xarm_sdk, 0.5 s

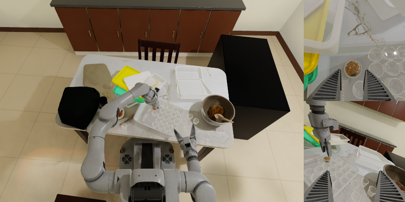R 371 -247 212, 94 4 -33, 15 -94 32, 119. L 619 -56 78, 27 -15 -95, -48 -87 0, 59. Camera -97 4 1322, 52 -3 -85, -1 -100 3
right.set_servo_cartesian([371.1, -246.9, 211.9, 136.4, -62.5, 49.2])
right.set_gripper_position(845)
left.set_servo_cartesian([619.3, -56.2, 78.1, -179.9, -18.1, -29.0])
left.set_gripper_position(417)

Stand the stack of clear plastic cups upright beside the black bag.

right.set_gripper_position(844)
left.set_servo_cartesian([551.3, 10.3, 90.3, -176.0, -5.3, -26.1])
left.set_gripper_position(369)
